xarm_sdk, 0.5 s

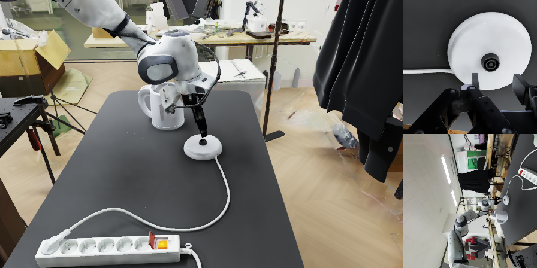R 760 141 80, 21 4 -98, -18 98 0, 48. Camera 742 -710 624, 1 84 -55, 100 -2 0
arm.set_servo_cartesian([760.0, 140.7, 79.7, 179.7, 12.5, -169.6])
arm.set_gripper_position(460)

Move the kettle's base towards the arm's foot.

arm.set_servo_cartesian([760.1, 140.6, 60.1, 179.7, 12.5, -169.7])
arm.set_gripper_position(464)
